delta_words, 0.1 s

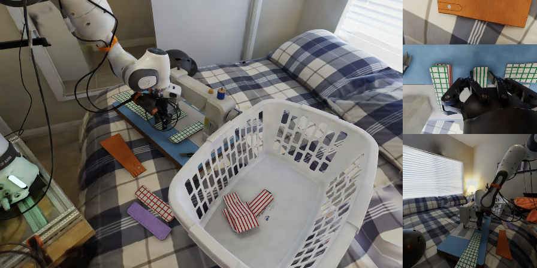R -174 658 732, -8 100 -2, -71 -4 70, 47. Camera 732, 1 70 71, 100 -2 0

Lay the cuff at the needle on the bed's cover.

R left 15 up 50 near 3 cw 7 tipright 1 close 11
